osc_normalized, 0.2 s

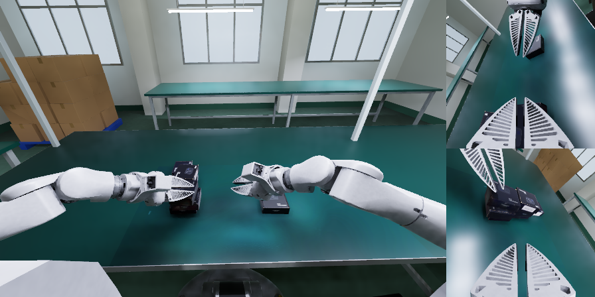R 279 -22 139, 58 54 -60, 80 -28 53, 16. L 254 148 148, 56 -61 -56, -75 -9 -65, 13. Base. Camera -239 24 599, 87 0 -50, -1 -100 -1

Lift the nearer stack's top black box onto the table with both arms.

[-0.015, 0.177, -0.010, -0.073, -0.070, 0.052, 0.69, 0.049, 0.168, -0.010, 0.027, -0.022, -0.031, 0.76, 0.000, 0.000, 0.000]
